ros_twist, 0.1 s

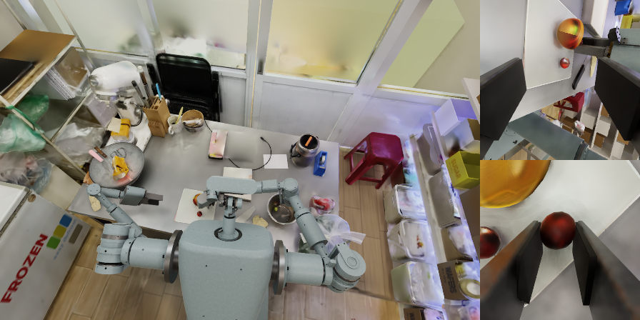R 357 151 34, 2 14 -99, 64 -76 -9, 26. L 319 411 133, 14 -83 -54, 10 -53 84, 60. Camera -134 -43 1371, 51 3 -86, 9 -100 2

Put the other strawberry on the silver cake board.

right_twist: {linear: {x: -0.019, y: 0.007, z: -0.021}, angular: {x: 0.00, y: 0.03, z: 0.01}}
right_gripper: {position: 0.024}
left_twist: {linear: {x: 0.000, y: 0.000, z: 0.000}, angular: {x: 0.00, y: 0.00, z: 0.00}}
left_gripper: {position: 0.060}
